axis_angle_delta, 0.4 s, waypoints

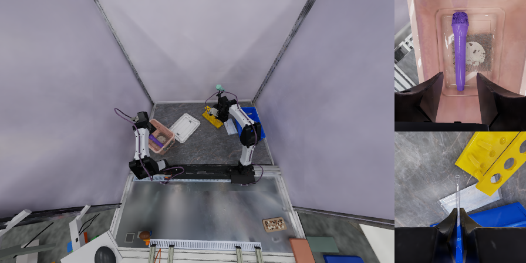R 388 -170 150, 15 22 -96, 97 -20 11, 5. L 247 423 199, 35 45 -82, 78 -63 -1, 50. Camera -164 12 955, 49 4 -87, 1 -100 -4

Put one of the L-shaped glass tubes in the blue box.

right position: -4.1 -15.8 -0.6; rotation: -0.21 -0.58 0.78 4.4; gripper: 0.0
left position: 0.0 0.0 0.0; rotation: -0.95 -0.01 -0.30 0.1; gripper: 5.0
